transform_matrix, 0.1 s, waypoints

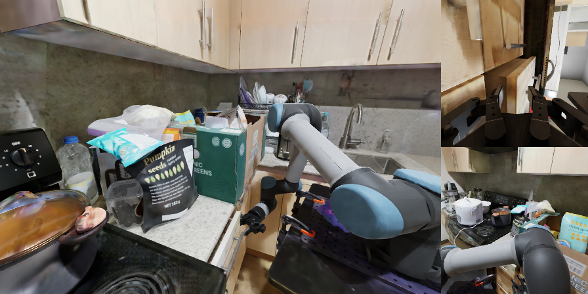R 462 1 313, 14 99 7, -99 14 1, 40. Camera 220 575 885, 50 -81 -31, -85 -53 1
matrix: -0.001 -0.990 0.140 0.462 0.067 0.140 0.988 0.001 -0.998 0.010 0.066 0.313; gripper: 0.040

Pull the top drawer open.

matrix: 0.002 -0.990 0.140 0.464 0.063 0.140 0.988 0.019 -0.998 0.007 0.063 0.310
